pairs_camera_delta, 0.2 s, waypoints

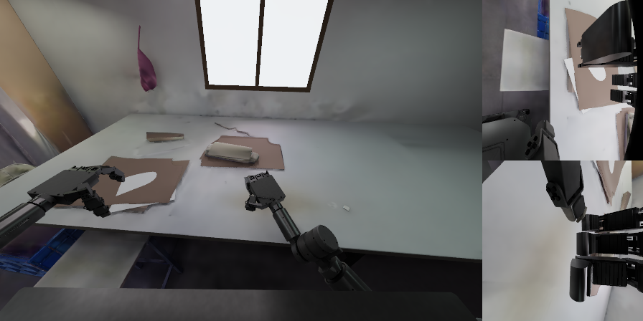R 45 150 680, -28 53 80, -14 80 -58, 0, tips -61 -83 120, -60 -94 118, -31 -89 86, -6 -90 64. L -477 131 551, 16 77 62, -40 -52 75, 123, tips -61 49 146, -93 188 127, -70 213 122, -11 105 33. Base. Camera 664, 1 -79 -61

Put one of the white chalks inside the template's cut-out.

R: rotation rx=+0.1 ry=-0.3 rz=+0.0 thumb thumb_x=+0 thumb_y=+0 thumb_z=+0 index index_x=+0 index_y=+0 index_z=+1 middle middle_x=+0 middle_y=+0 middle_z=-1 | L: position x=+0 y=-1 z=-1 rotation rx=+0.0 ry=-0.5 rz=+0.1 grip=+1 thumb thumb_x=+0 thumb_y=+1 thumb_z=+0 index index_x=+0 index_y=+1 index_z=+0 middle middle_x=+1 middle_y=-2 middle_z=+1 ring ring_x=+0 ring_y=+0 ring_z=+0 | base forward=+19 left=+4 turn_left=+2.3
